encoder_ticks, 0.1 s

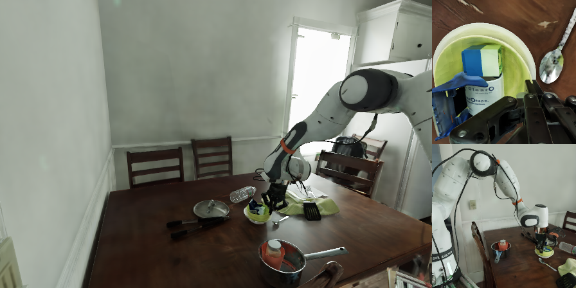R joints -36 34 5 -117 15 158 -140, 540 -315 65, 18 3 -98, -98 -11 -18, 3. Camera 203 567 598, 59 -77 -22, -79 -61 2
1639,2439,2108,722,2213,3848,453,3

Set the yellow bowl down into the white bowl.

1629,2462,2120,739,2225,3863,433,2
